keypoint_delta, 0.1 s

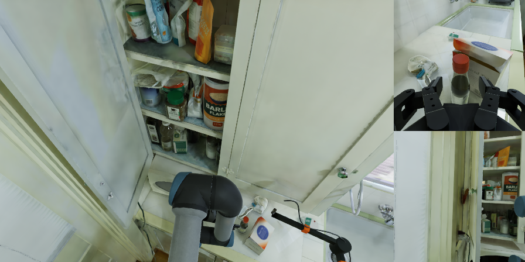R 209 1173 401, 87 50 0, 1 -1 -100, 55. Camera 1332, 0 75 66, 100 0 0

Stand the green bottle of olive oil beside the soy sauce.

R453460498496492532511493507
